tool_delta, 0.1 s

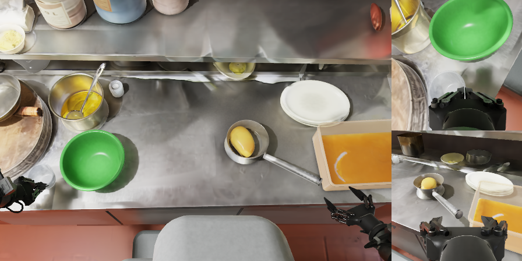R 454 1074 257, -29 58 76, 92 -3 38, 89. L -495 1164 302, 26 88 39, 56 19 -80, 5. Camera 1233, 1 92 40, 100 -1 0

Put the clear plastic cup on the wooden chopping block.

L496500506500500500495
